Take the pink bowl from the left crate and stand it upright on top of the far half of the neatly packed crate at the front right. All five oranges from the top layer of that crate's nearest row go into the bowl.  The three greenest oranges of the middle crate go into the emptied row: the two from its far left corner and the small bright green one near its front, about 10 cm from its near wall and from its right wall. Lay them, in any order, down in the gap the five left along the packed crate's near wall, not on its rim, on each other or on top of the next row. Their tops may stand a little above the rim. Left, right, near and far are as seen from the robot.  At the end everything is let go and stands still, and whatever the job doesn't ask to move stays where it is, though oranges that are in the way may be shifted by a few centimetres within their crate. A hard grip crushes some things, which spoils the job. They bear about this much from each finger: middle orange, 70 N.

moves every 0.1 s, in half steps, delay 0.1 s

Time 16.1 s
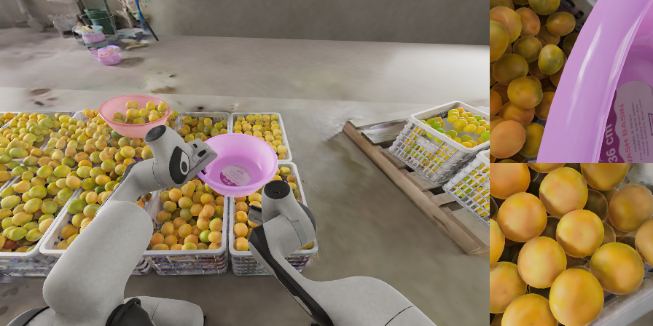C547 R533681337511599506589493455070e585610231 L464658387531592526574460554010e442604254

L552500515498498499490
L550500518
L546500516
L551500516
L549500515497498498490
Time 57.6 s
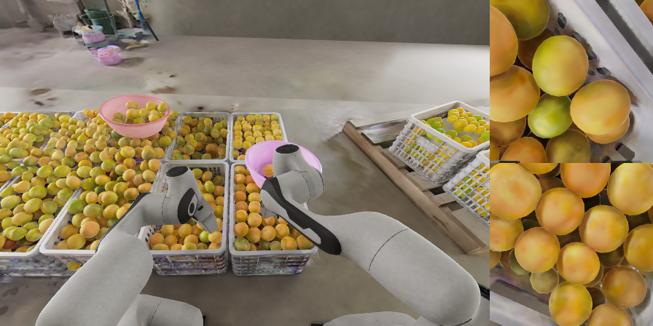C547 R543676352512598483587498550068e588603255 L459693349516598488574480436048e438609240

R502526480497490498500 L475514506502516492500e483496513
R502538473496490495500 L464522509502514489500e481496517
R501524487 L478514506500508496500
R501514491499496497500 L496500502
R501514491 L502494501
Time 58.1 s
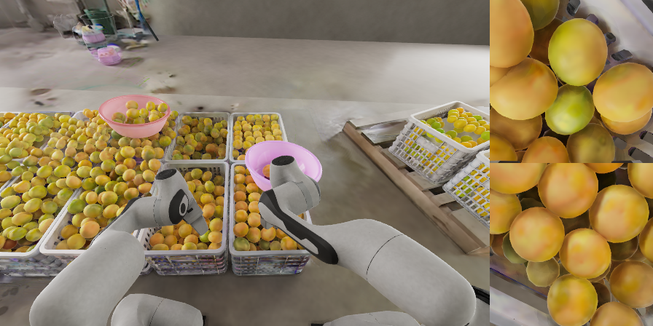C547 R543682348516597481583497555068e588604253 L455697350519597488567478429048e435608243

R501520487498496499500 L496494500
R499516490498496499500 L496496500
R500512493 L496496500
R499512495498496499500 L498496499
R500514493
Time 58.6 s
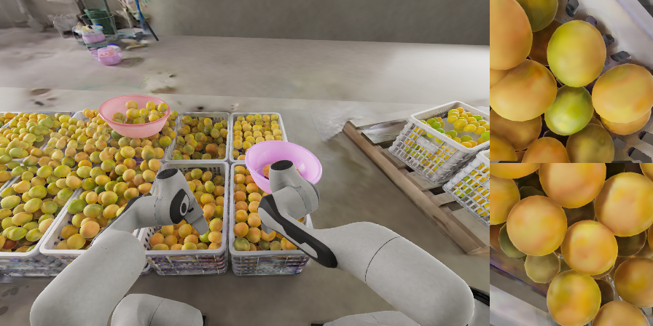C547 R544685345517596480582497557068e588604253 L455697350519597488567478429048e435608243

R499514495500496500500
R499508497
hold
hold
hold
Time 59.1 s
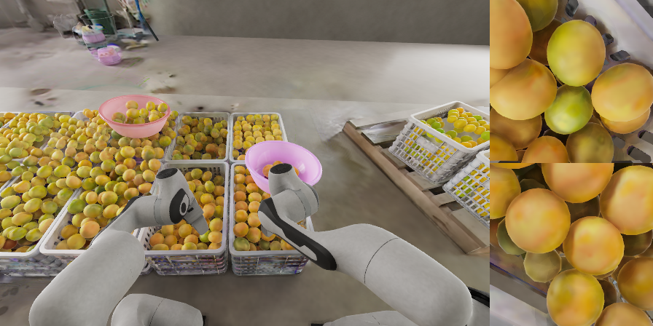C547 R544687344518596480581497559068e589604252 L455696350519597488567478429048e435608243

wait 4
L505526496501502503500
L510550492499504506500
L512564491499502506500
L512558495
R502516497 L508542498
R506534494 L509536496
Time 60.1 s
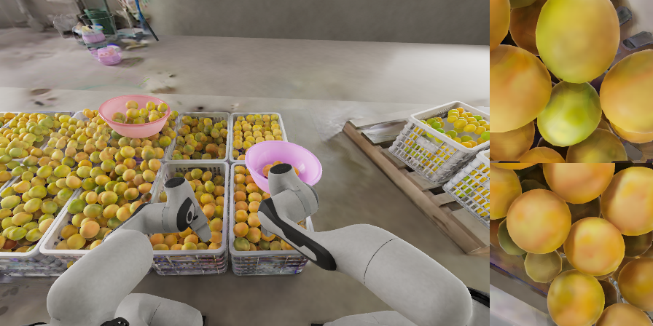C547 R544687344518596480581497559068e588604252 L457708348515598486566480428048e436607247

R508546491499500497500 L507524500
R508544491 L504516500
R507538492 L504512500
R510540492 L504514500
R510540492 L504516500
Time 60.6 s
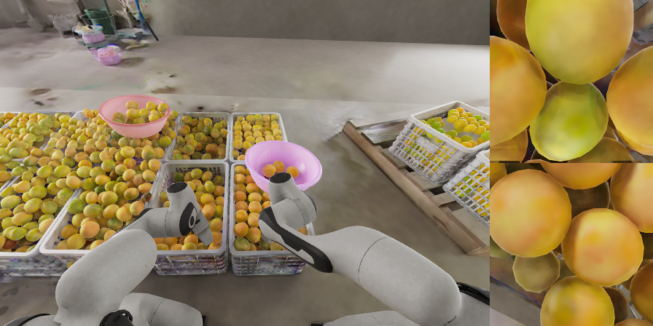C547 R546699342519596479581497559068e588604254 L458713347515598487566480428048e436606250

R507536492 L504516500
R503520495 L504510500
R503516495 L504510500
R503516495 L504510500
R505520496 L504510500
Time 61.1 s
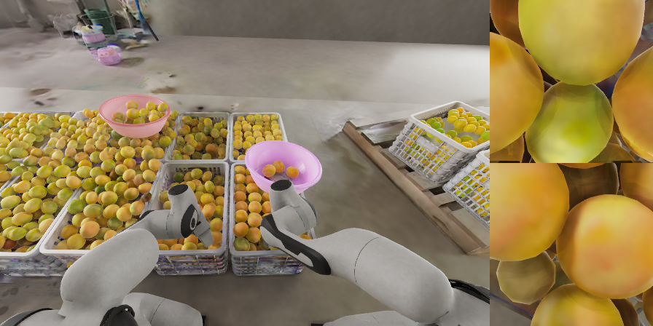C547 R547704341519596480581497559068e588604254 L458715347515598487566480428048e437605251

R502518497 L503510502
R502512497 L503508502
R502514497 L503512502
R502510497 L503508502
R501508498500500500495 L505510503
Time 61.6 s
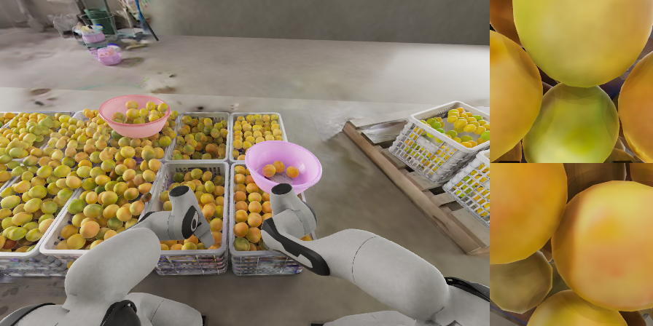C547 R548708340519596480581497559068e588603255 L458717347515598487566480428048e437605253

R501504498500500500495 L504514500
R501504498500500500495 L504514500
R499504497500500500495 L500512500
R499504497500500500495 L500510500499500502496
R499504497500500500495 L500510500
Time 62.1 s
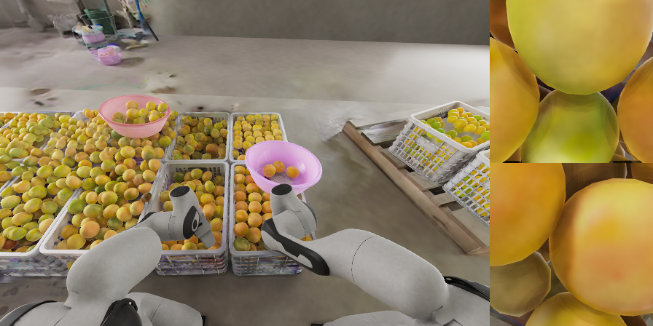C547 R548709340519596480581497559059e588603256 L459718347516598487566480428048e437605253

R499502497500500500495 L500510500
R499502497500500500495 L500510500
R499502497500500500495 L500510500
R499502497500500500507 L500510500
L500510500
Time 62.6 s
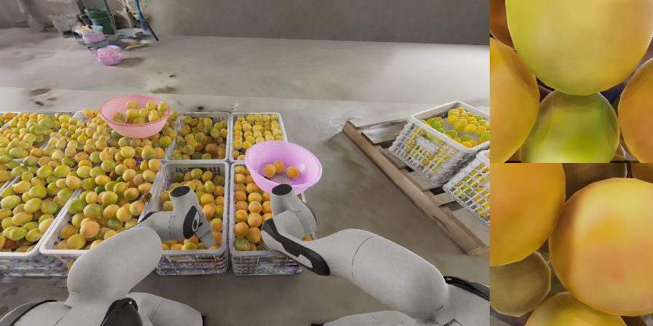C547 R548709340518596480581497559058e588603256 L459718347515598487566480428046e437605254

L500510500
L500510500
L500510500
L500510500
L500510500
L500510500
L500510500
L500510500
L500510500
L500510500
L500510500
L500510500
L500506500500500500495
L500502500500500500495
L500502500500500500495
hold
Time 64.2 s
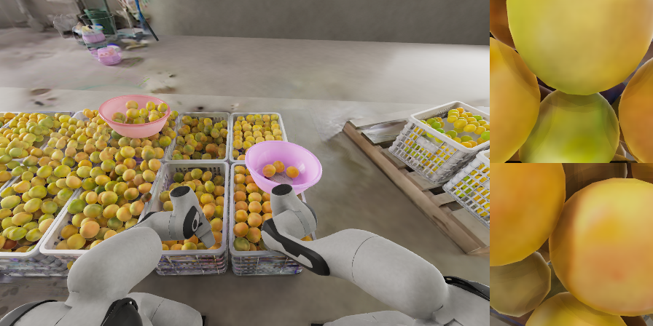C547 R548709340518596480581497559058e588603256 L459718347515598487566480428043e437605253

L497502498499504490500
L492500498501508479500
L490498497502508473507
L490500497501506475500
L493500496503506476500
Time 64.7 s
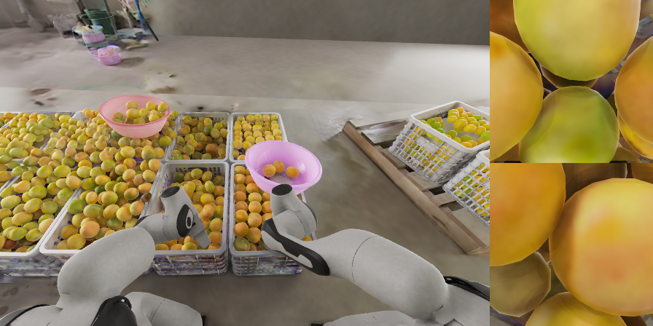C547 R548709340518596480581497559058e588603256 L457717347528595487559472424043e434605253

L494500499503508476500
L494500499507506476500
L494500499510504476500
L495498497512502477500
L495496497511500478500
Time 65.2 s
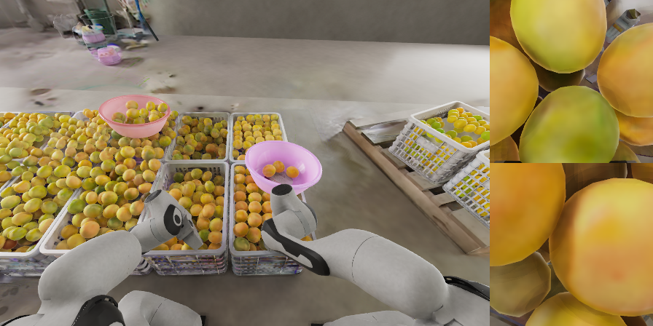C547 R548709340518596480581497559058e588603256 L456716346548587491547465419043e430606251

L494490499502496485500
L494484499494492490500
L493472500492496509500
L493460500495500525500
L496452500496502537500
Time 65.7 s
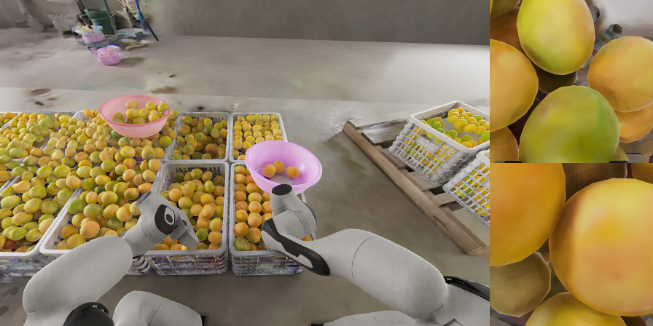C547 R548709340518596480581497559058e588603256 L455712346551586491548463420043e428608247

L495452497496502537500
L495474497497500524500
L498490499498498508500
L497504501
hold
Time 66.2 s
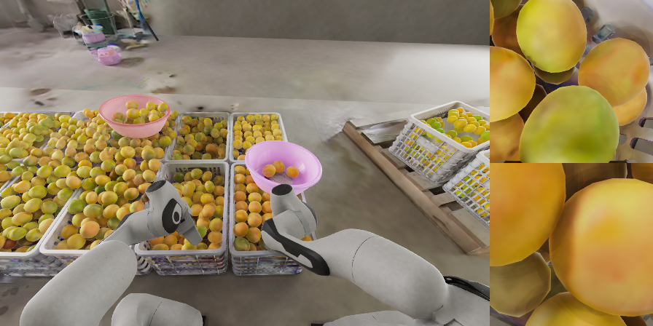C547 R548709340518596480581497559058e588603256 L454704345532594488554472421043e432609241

hold
hold
hold
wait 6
R497472501 L507476497500498500500
R497440505 L511454493499494502500
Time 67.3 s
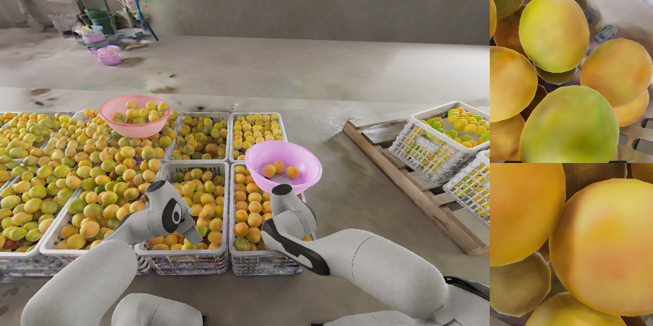C547 R548708340518596480581497559058e588603255 L454704346532594489554472421043e432609241

R499400525502504501500 L536436486496486507500
R503386541504508500500 L556438484491482511500
R507408544503510502500 L559456486492484509500
R508426537503508499500 L546464493496486507500
R508434533503508499500 L533470492497486505500
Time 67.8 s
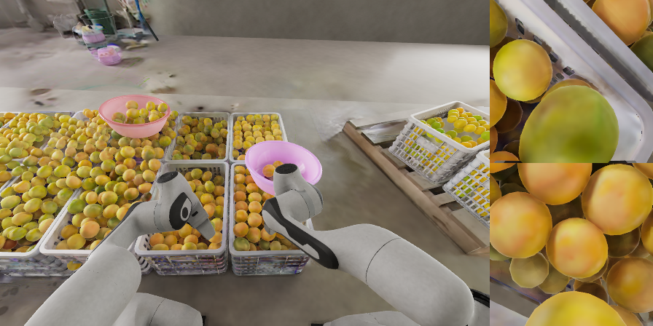C547 R548686348516597482584497554058e589604252 L466690344528595488566472431043e434612234

R506452525 L524480491497490505500
R506450525503504499500 L526482492497492505500
R507446527504506500500 L527482493497490505500
R507424535504508500500 L535474493497488505500
R507446523 L522482494498492503500
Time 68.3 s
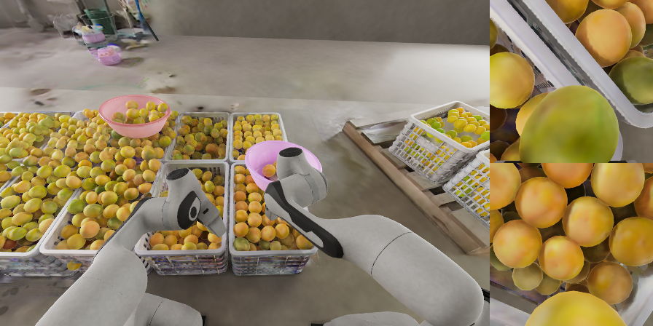C547 R548674354514598484587496549058e589604254 L473685342525596488573474437043e435612233

R506454525501504498500 L517488494498492503500
R508448530504506500500 L523488493497490505500
R510424538506508501500 L533482492496490507500
R507444523 L522486494497492505500
R506458529501506498500 L521490496498490503500
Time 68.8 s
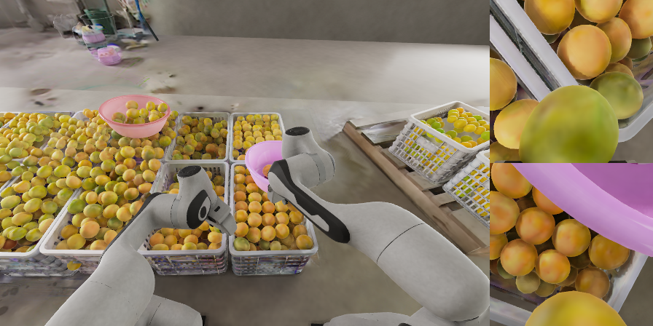C547 R549660361512598487589495545058e589603258 L480681341522597488579475444043e436612233

R507454539503508499500 L526490495497488505500
R510436550503510502500 L537488492498488508500
R512446554503510502500 L545488492497484510500
R511462560506510501500 L549492492497480510500
R511486567506510501500 L556500489496478511500
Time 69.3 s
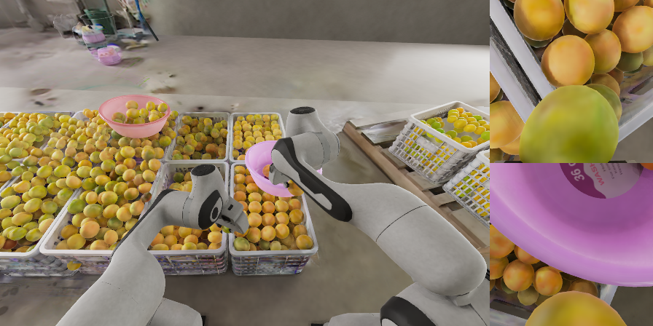C547 R550649374509599490593496537058e589603268 L490679339517598488587480456043e439611234

R513498568506512501500 L555506491496476511500
R513516564506512501500 L552516491496476511500
R512526558506512501500 L551520493496478511500
R512534551505510503500 L548526494497478512500
R511540548505510503500 L547528495498478511500
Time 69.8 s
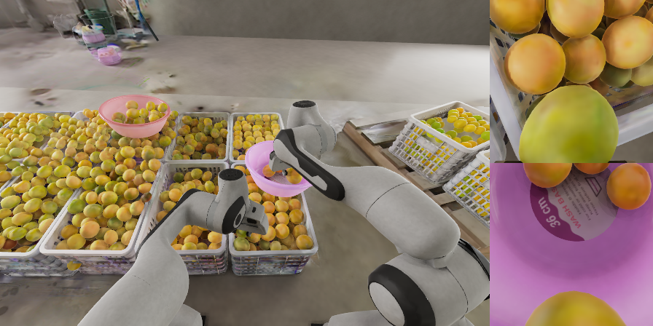C547 R552656390505600493596497527058e589605280 L505683336509599486596488476043e444609239

R510544546506510501500 L543532495498478511500
R509548540506510501500 L541536494498480511500
R510548538506510501500 L541538497500480512500
R511550539505510503500 L541538494501480510500
R511550539505510503500 L535538495499482509500
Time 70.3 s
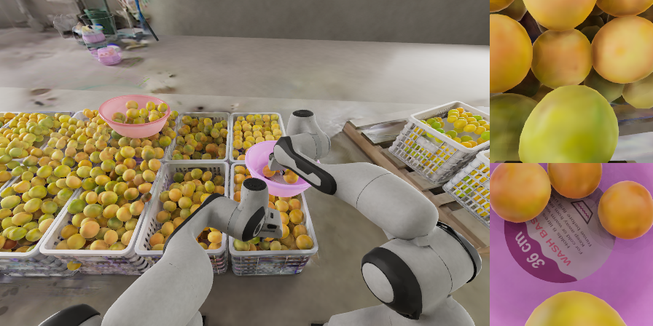C547 R553670400501600497598499518058e589606287 L516693334503599486600497494043e449607245

R509544536505508503500 L528536496500484507500
R508524521504506500500 L516524500500490504500
R507518511 L506522501
R508518507 L502520501501496503500
R500500500 L500500500500500500500
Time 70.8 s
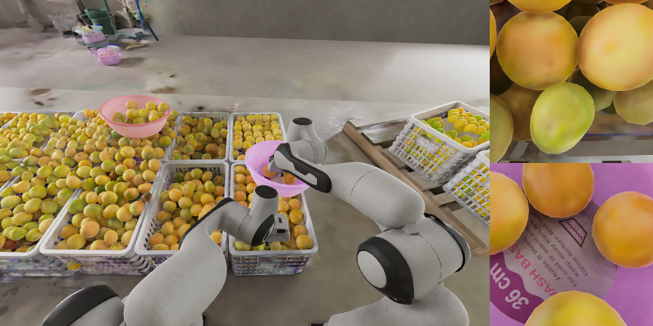C547 R554680405500600499599500514058e590608292 L521700333501599486600500503038e452606250

R500500500 L500500500500500500500
R501490498 L497496501
R506500501 L497506498
R507496504
R507490504
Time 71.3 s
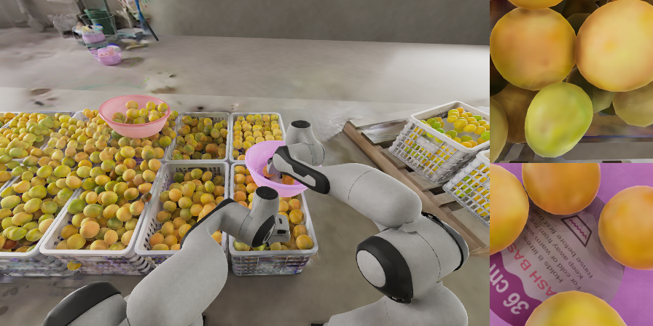C547 R553681405500600499599500514058e590608292 L521700333501599486600500502038e453606251

R506490501
R506490501
R505494499
R504496500
hold
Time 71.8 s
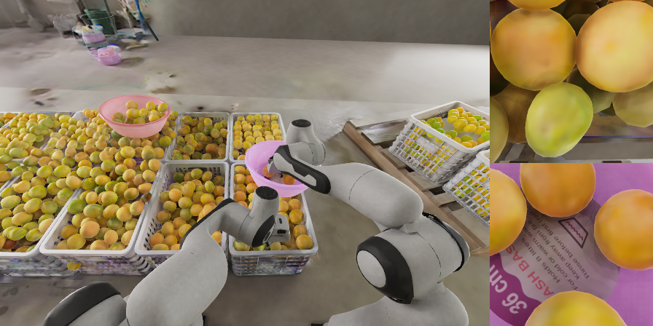C547 R553680405500600500599500514058e590608292 L521700333501599486600500503038e453606251

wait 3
R502510504
R506518506
R508524507
R505520508
R504514505
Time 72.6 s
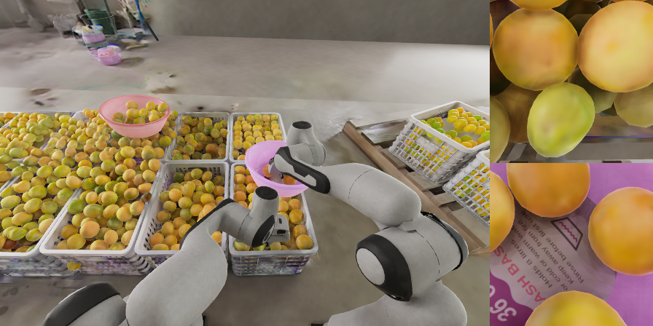C547 R555683406500600499599500514058e590608293 L521700333501599486600500503038e452606251

R504512505502502501500
R504514505
R502512504502502501514
R499510502500500500510
R499506502500500500506
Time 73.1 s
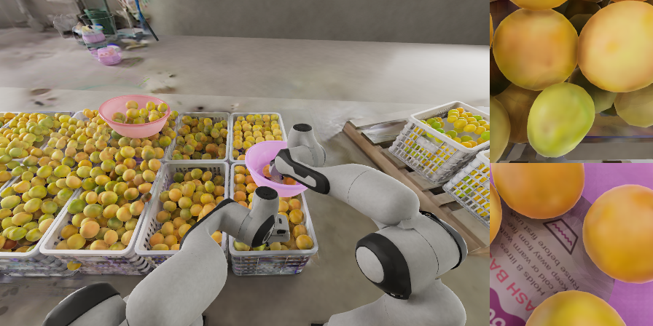C547 R556685406500600500599500513071e590609294 L521700333501599486600500503038e452606251

R499504502
R497504501
R497504501
R497504501
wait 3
L491472507
L484444511
